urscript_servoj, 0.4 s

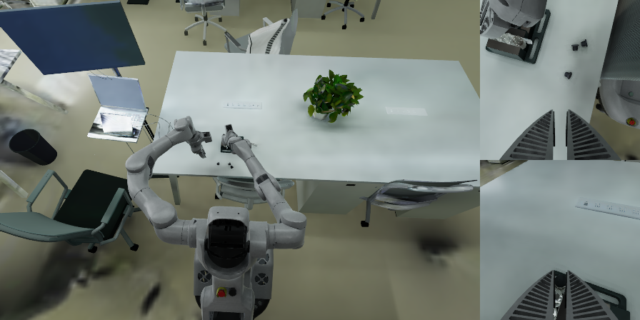R joints -5 8 -34 -49 30 -45 -17, 755 80 71, 67 23 -70, 32 -95 0, 16. L joints -27 48 86 -89 -16 53 -66, 566 204 118, 4 -16 -99, -97 -26 0, 18. Camera -189 -41 1448, 48 1 -88, 4 -100 1
servoj([-0.0939, 0.1429, -0.5941, -0.8626, 0.5176, -0.7810, -0.2886]) # right
rq_move(221) # right
servoj([-0.4646, 0.8451, 1.4993, -1.5556, -0.2800, 0.9176, -1.1547]) # left
rq_move(217) # left

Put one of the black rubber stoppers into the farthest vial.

servoj([-0.1007, 0.1462, -0.5909, -0.8668, 0.5190, -0.7795, -0.3012]) # right
rq_move(189) # right
